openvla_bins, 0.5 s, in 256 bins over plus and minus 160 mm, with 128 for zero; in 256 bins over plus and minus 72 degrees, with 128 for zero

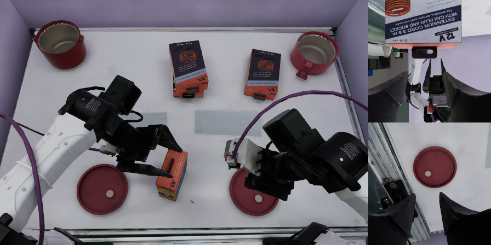R 186 138 671, -38 32 87, 23 -88 42, 40. L -32 89 665, 58 51 63, 31 -86 41, 62. Camera 854, 2 -42 -91

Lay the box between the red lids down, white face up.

127 128 128 128 127 127 121 131 138 142 127 129 129 174
